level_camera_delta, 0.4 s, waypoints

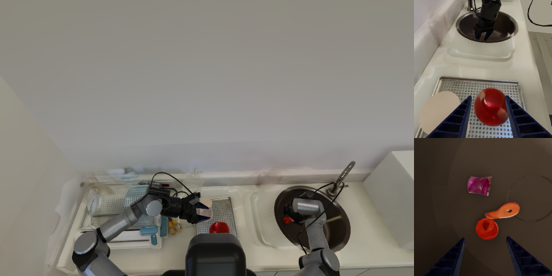R 444 1259 544, 2 96 29, 70 19 -69, 59. L -29 991 458, 87 49 9, 14 -7 -99, 49. Camera 1191, -2 72 69, 100 3 0

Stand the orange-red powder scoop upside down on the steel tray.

R501501500499499500499 L501500491498497493499
